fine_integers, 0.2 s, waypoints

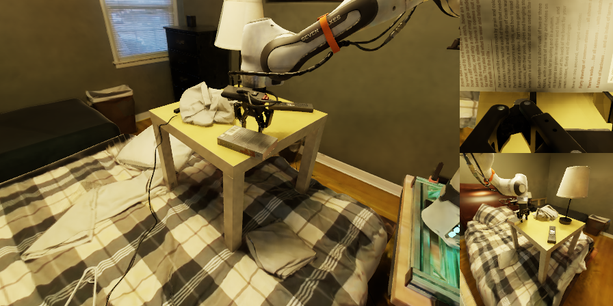R 630 137 18, 0 0 -100, 100 3 0, 62. Camera 274 769 413, 48 -67 -56, -81 -58 0
63036,13711,1750,-21912,-22505,-19,6235

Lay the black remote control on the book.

63133,13455,1988,-21909,-22553,24,6202
